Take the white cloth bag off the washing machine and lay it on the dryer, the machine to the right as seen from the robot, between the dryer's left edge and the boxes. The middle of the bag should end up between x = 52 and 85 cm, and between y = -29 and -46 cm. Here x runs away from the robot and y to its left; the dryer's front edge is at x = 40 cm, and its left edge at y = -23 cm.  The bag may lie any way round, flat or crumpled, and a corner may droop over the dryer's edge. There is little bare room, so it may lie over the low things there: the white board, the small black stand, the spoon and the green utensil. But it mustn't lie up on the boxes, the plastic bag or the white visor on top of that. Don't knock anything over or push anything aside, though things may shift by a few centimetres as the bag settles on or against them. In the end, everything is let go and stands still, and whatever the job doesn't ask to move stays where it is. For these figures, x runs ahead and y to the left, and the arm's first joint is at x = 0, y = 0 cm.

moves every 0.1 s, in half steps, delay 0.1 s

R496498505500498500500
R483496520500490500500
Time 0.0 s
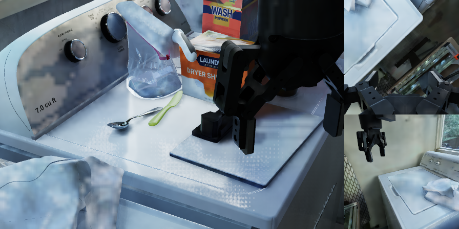C528 R529568359501600500595499532085

R462494542500478500500
R440494565500466500500
R421496585500458500500
R405504601498450499500
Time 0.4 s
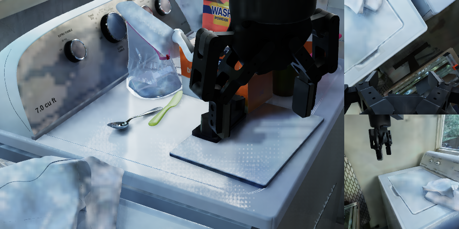C528 R521567368501600501589499546085

R389516613498444499500
R377532621497438500500
R369548625499434502500
R365566624499432502500
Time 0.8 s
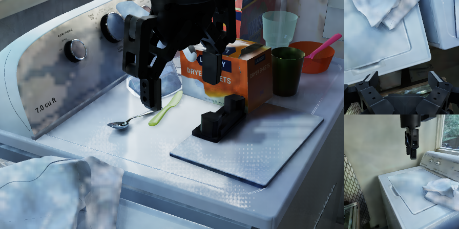C528 R501570389501600500568499573085

R363582620500434500500
R366596612500436500500
R377604600498440499500
R388608586498444499500
